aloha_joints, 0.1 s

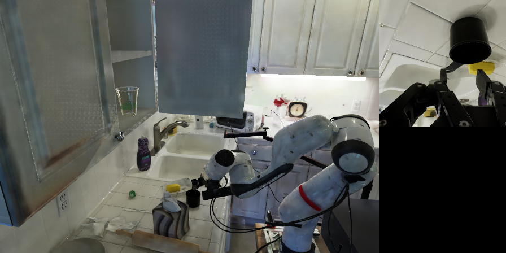R joints -41 -35 25 -163 -39 154 82, 400 -193 130, 27 -60 -75, 92 40 1, 44. Camera 358 871 811, 9 -94 -34, -100 -9 0
[-0.719, -0.606, 0.432, -2.838, -0.679, 2.695, 1.436, 0.50]

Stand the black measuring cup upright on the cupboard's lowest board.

[-0.789, -0.591, 0.486, -2.862, -0.740, 2.764, 1.529, 0.50]
